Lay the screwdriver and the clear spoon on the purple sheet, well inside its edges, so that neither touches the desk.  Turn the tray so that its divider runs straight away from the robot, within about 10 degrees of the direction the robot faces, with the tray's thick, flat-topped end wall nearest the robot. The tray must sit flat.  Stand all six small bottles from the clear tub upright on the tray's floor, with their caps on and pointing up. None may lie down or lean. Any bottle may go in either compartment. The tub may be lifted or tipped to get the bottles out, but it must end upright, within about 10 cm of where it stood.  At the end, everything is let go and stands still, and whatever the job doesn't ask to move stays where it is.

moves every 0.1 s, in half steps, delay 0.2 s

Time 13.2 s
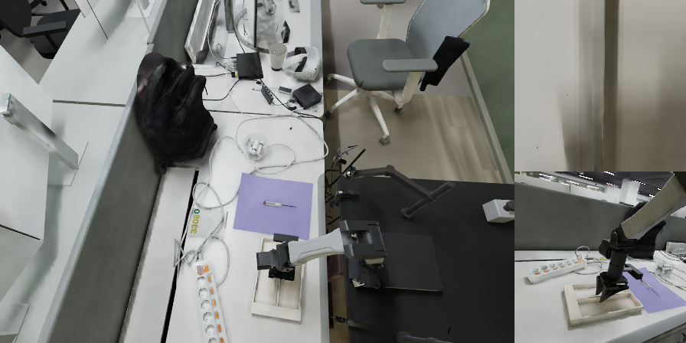C563 R523787277502600498599498486042

R502504503
hold
hold
hold
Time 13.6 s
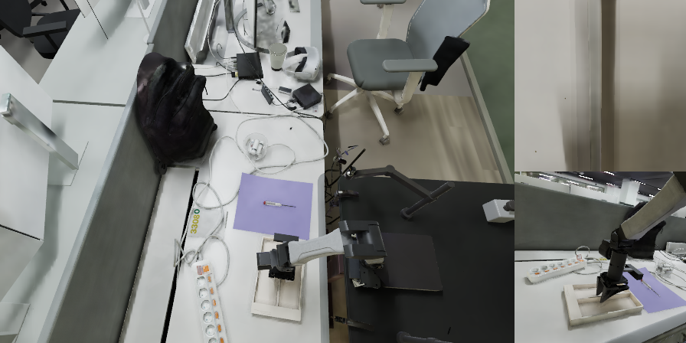C563 R523787278502600499599498485042

hold
hold
R500500500500500500460
R500500500500500500460
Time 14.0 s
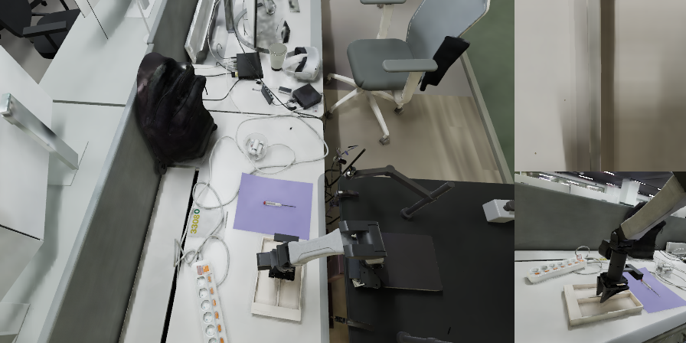C563 R523788278502600500599498485042

R500500500500500500472
R500500500500500500494
hold
hold
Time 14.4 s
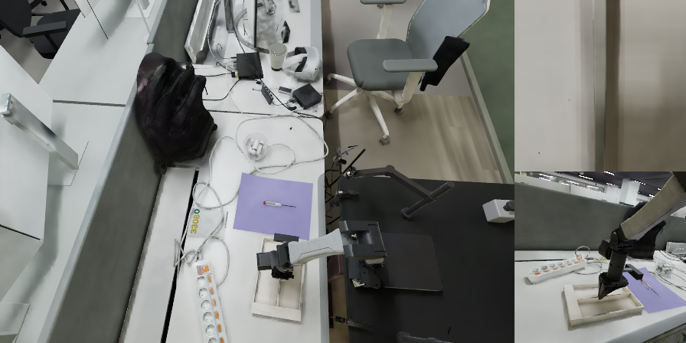C563 R523788278502600500599498485003

hold
R501498497
R500496496
R500488488
R501478481500498500497
R495470471501486502497
R492462461499474503497
R478462457498454508497
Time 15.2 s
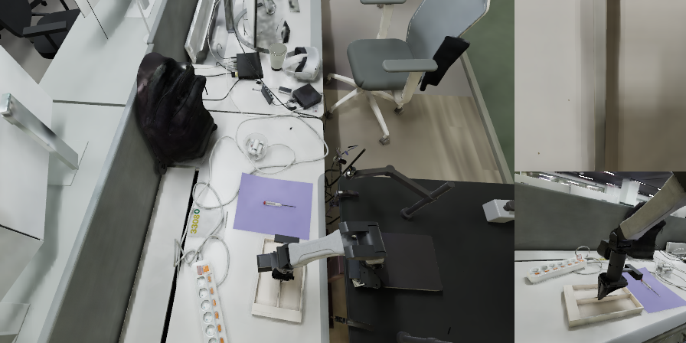C563 R524788276504600501599496485003

R471464457497438511497
R473472456496422509497
R477478455497414506497
R477480455497408506497
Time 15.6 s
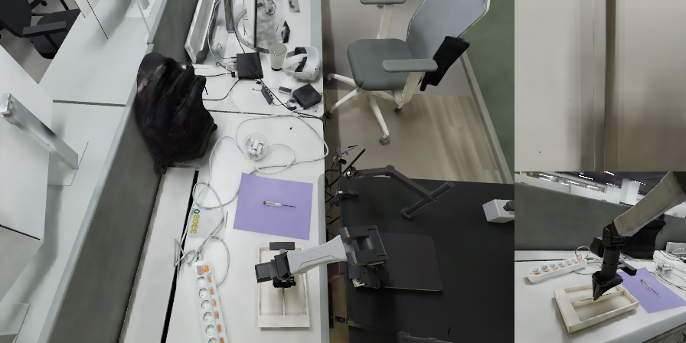C563 R524785270505600501600495506003

R479478454495406507497
R478478453495406507497
R480480452495406507497
R480482447495404507497
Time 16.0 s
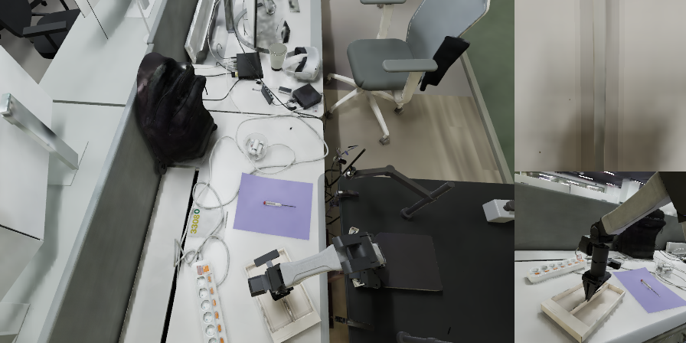C563 R524785263505600502591495542003

R482482446494404506497
R481482444494406506497
R478482444494406506497
R478486448495414507497
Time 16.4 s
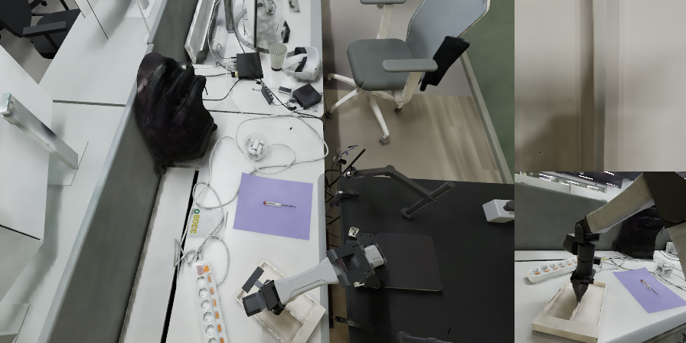C563 R523785253504600502558496581003

R479490454495422507497
R481498470494442506497
R480504481496458505497
R482508492496474505497
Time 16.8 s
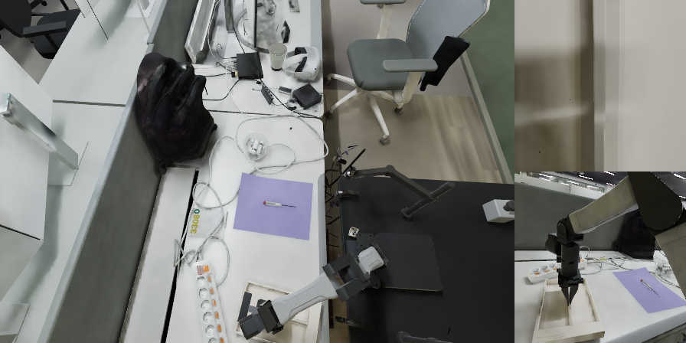C563 R523785245503600502524497597003

R483510494496484505497
R483504491496488505497
R487504493497492504497
R487504493497492504497
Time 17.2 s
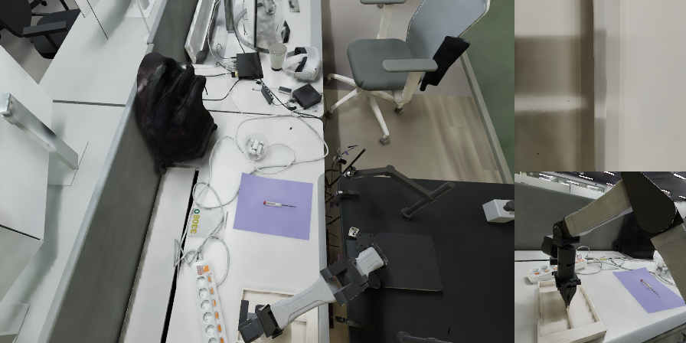C563 R523787244503600502510498599003

R487504493497492504497
R487504493497492504497
R487504493497492504497
R487504493497492504497
R487504493497494504497
R487504493497494504497
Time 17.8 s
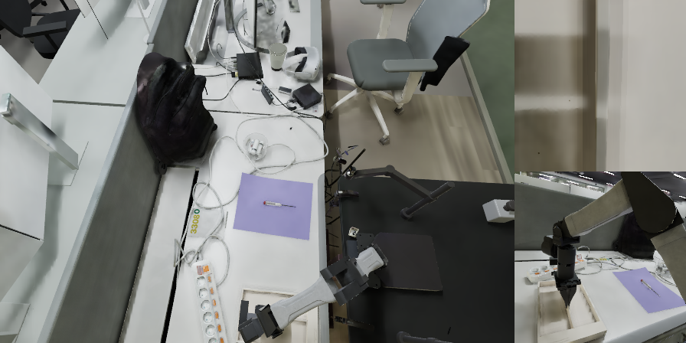C563 R523787244503600502509498600003

R487504493497494504497
R487504493497494504529
R487502493497494504529
R488502495498494501524
R492492498
R491486496
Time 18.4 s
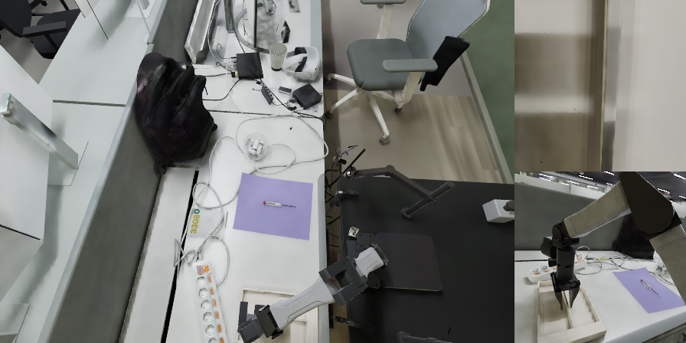C563 R522789243503600501507499600031

R495488498
R498492501
R498488501
R497486499
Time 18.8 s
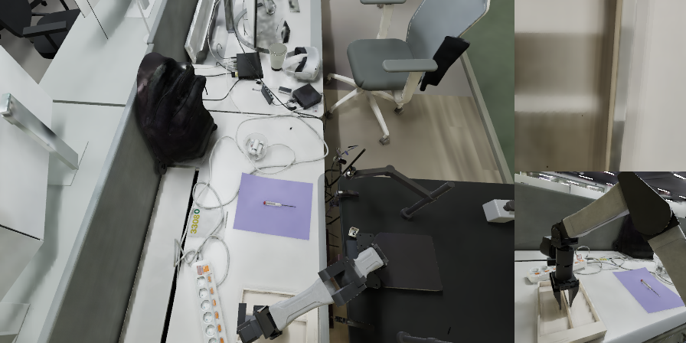C563 R521789243502600501505499600033

R496468497
R497452499
R495430496
R493410492498502508500
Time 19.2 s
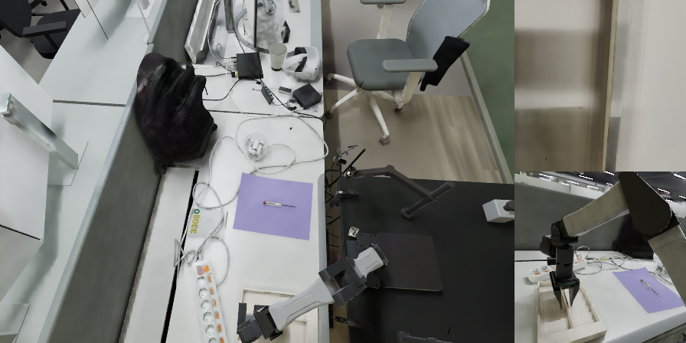C563 R522787243504600502505498600033

R506402474501506513500
R519398455504508519500
R551408423509516525500
R578424402514522529500
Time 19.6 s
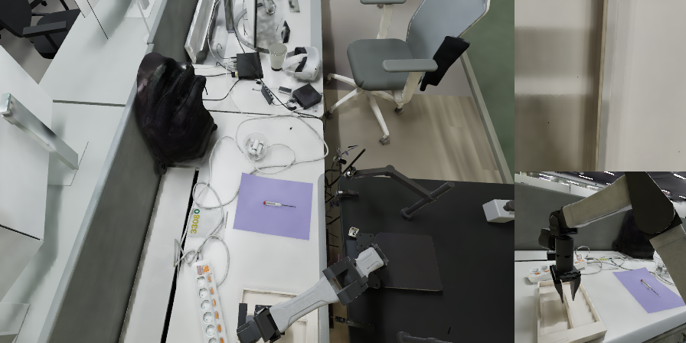C563 R524779242506600505505495600033

R601442389517530534500
R614456388519536538500
R616472392515542544500
R611482395511544549500
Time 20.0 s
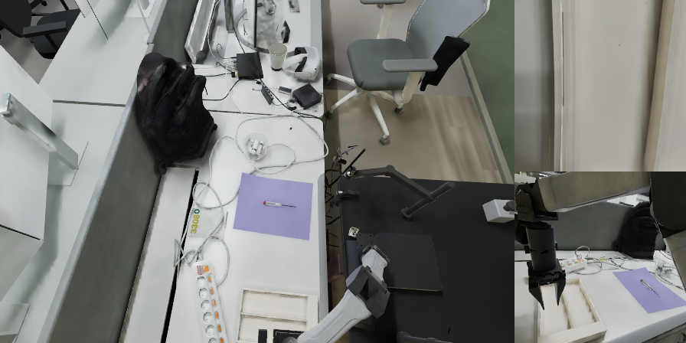C563 R535769227496599511506489599033

R601486393499544556500
R594490388492542559500
R576500398487538555500
R561512411484536550500
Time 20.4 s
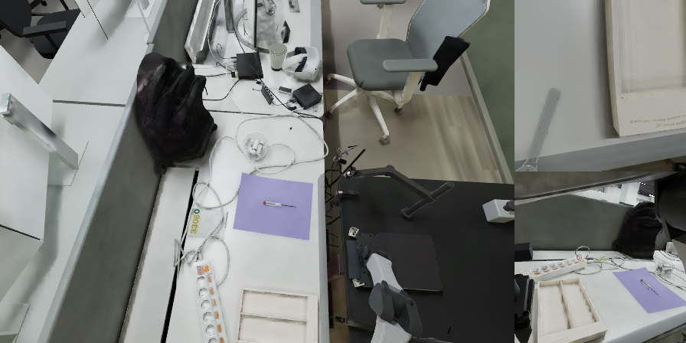C563 R561767206475595521519483597033

R532518446488530536500
R508512468491526525500
R488504486493520516500
R483500494494516510500
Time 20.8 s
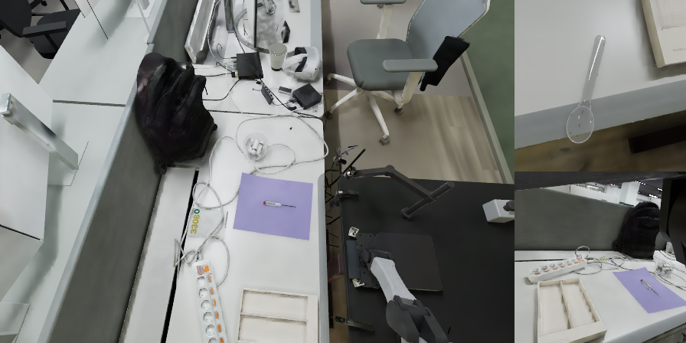C563 R575768192458589519530493595033

R487502498497510506500
R490502499497508506500
R493502499498506505500
R493504499499506503500
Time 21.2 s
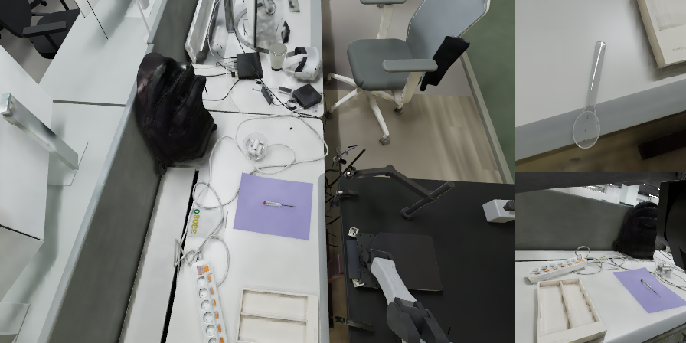C563 R574768191455587520535497594033

R494504501
R497504499
hold
hold
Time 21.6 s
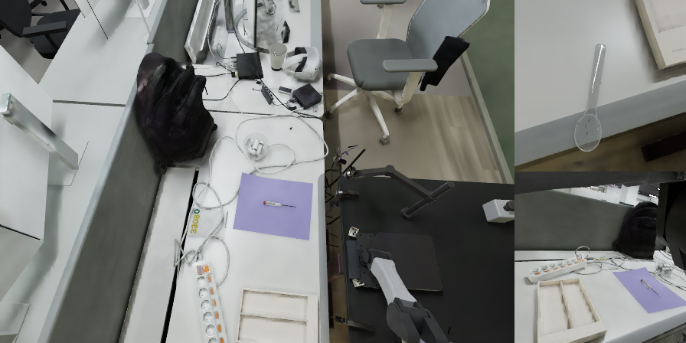C563 R573768191454587520537498593033

hold
hold
hold
hold
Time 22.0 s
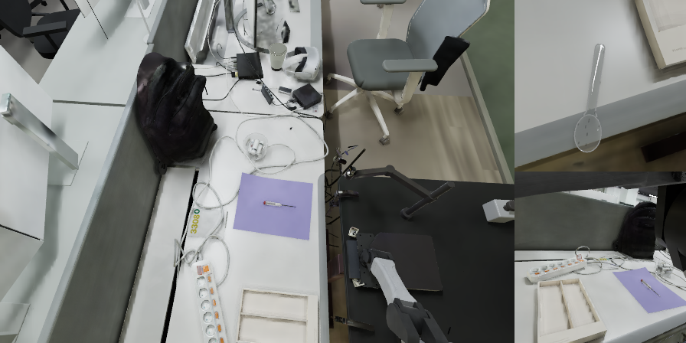C563 R573768191454586520537498593033

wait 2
R493504504501502502500
R487508505
R461526512502506503500
R437542523504512507500
R417562539509516509500
R409576555516516507500
R417582553516514507500
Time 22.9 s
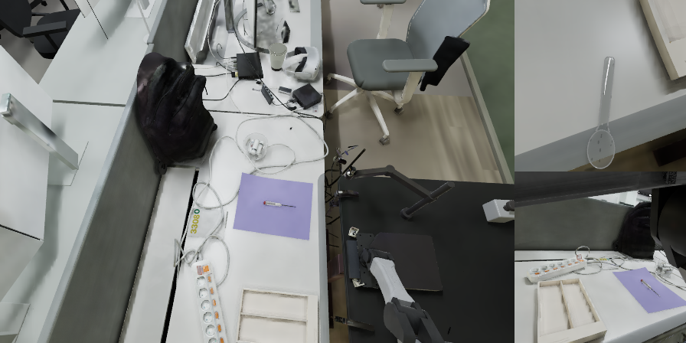C563 R566770190453586520542502591033

R428578552515510506500
R453568542513504502500
R473562538512500500500
R491552530511496499500
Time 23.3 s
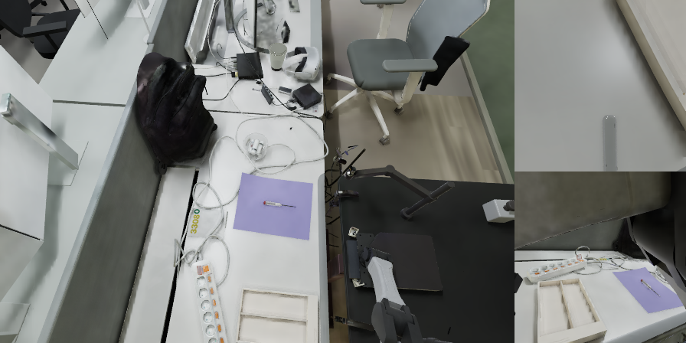C563 R552781196451583527551502586033

R501544527511496499500
R505534525510496497500
R505528522510496497500
R505522522510496497500
